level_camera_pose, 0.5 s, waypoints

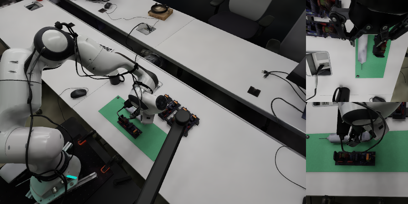R -108 913 560, -43 82 38, -66 -1 -75, 76. Camera 977, 0 82 57, 100 0 0
R473728390457582538434499425076

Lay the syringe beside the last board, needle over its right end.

R475737390456582538434500425075
